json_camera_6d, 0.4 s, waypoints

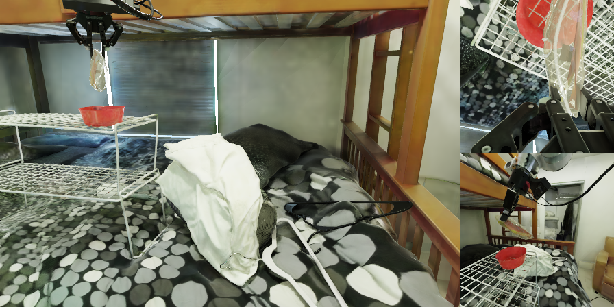R -356 -265 841, -19 75 63, -94 6 -35, 24. Camera 515, -1 -96 -29
{"arm": {"position": [-0.356, -0.265, 0.841], "rotation": [0.297, 0.657, -0.693, -0.936, 0.058, -0.347], "gripper": 0.024}}

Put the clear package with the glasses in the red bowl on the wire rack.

{"arm": {"position": [-0.382, -0.236, 0.893], "rotation": [0.323, 0.676, -0.663, -0.924, 0.074, -0.375], "gripper": 0.001}}
